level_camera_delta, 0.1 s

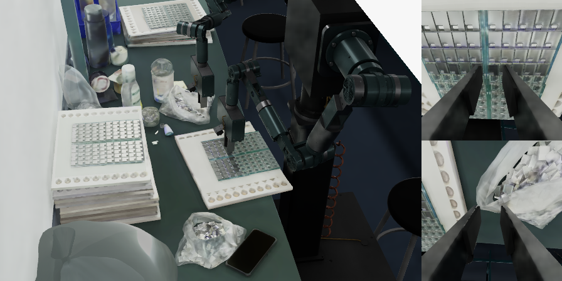R -30 1215 1790, 0 100 1, -28 -1 96, 24. L 62 1248 1578, -3 100 -2, -29 1 96, 24. Camera 1306, 0 61 79, 100 0 0

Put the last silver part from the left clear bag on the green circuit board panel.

R500500500 L512480505503502497499
